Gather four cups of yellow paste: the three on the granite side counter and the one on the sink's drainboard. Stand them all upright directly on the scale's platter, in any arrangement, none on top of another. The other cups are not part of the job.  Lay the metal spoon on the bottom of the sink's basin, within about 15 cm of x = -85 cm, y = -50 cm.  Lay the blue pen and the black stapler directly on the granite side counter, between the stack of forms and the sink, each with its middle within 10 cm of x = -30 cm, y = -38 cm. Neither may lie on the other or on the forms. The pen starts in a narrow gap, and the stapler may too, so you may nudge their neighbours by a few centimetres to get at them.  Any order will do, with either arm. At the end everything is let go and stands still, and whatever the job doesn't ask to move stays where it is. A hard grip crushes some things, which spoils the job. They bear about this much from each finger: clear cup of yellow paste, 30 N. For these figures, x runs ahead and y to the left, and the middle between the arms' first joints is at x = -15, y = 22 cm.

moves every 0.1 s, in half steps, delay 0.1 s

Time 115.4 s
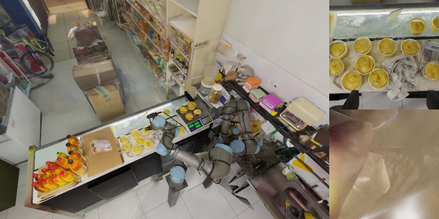C550 R712923532526570567596489474000 L472781435480588543591501542088

R500498484496512514500
R499500487497508510500
R500500494498506506500
R501496496
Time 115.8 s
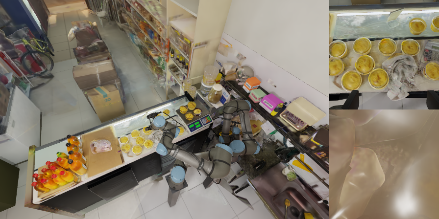C550 R712923530526572564595495468000 L472781435480588543591501542088

R501494498
R493488496507508496500
R487482494510518492500
R478480490511526490500
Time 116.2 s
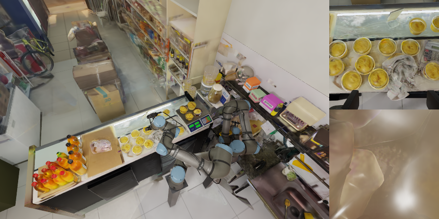C550 R711921529531569565593494463000 L472781435480588543591501542088

R480482488506526491500
R484490491503518495500
R486490490500518494500
R482488489498520493500
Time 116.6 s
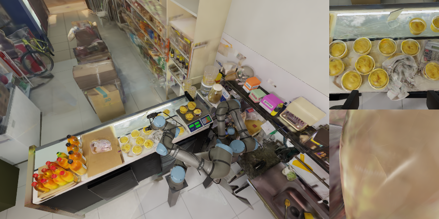C550 R708919528542566562586491450000 L472781435480588543591501542088

R476480487498524491515
R478480488498524493515
R478480488496524493514
R478480488493526494500
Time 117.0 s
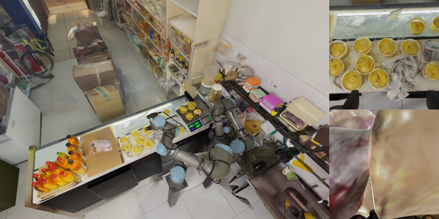C550 R704916525554565553577486438016 L472781435480588543591501542088

R478480488491526495500
R479478486493526496500
R486486492497516497500
R493492496498506499500
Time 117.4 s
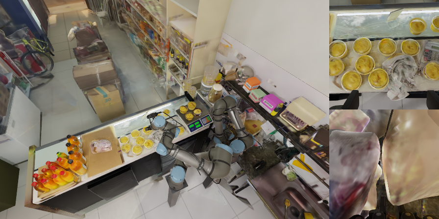C550 R700912523564565541566481428016 L472781435480588543591501542088

hold
hold
hold
hold
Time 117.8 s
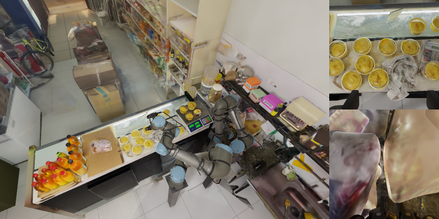C550 R700912523563566541567480428016 L472781435480588543591501542088

R502498499495486497485
R505496497487474494485
R508498494482464491486
R507498496482464491500
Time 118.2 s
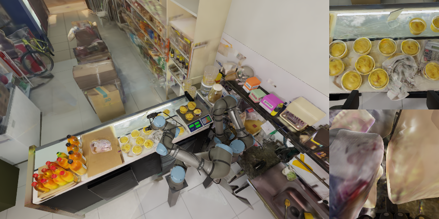C550 R701912523560567545575474438000 L472781435480588543591501542088

R507498496482462489500
R505498495482462489500
R505498495482462489500
R505498495482464489500
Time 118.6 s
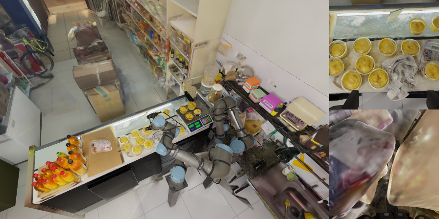C550 R702911522553568551585463461000 L472781435480588543591501542088

R505498495482464489500
R503498495485464488500
R503500497485462488500
R503500497485462486500
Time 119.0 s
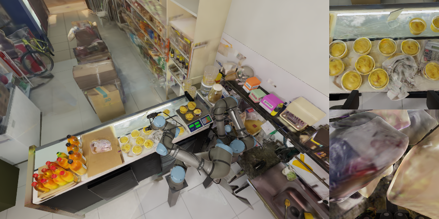C550 R702910522546570556588454486000 L472781435480588543591501542088

R503500497485462486500
R503498497485462486500
R503498497485464486500
R503500497487464486500
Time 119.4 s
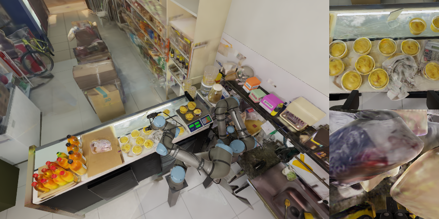C550 R703910521538571559583446511000 L472781435480588543591501542088

R502498499490464485500
R502500499488462484500
R502500501488462484500
R502500501488462484500
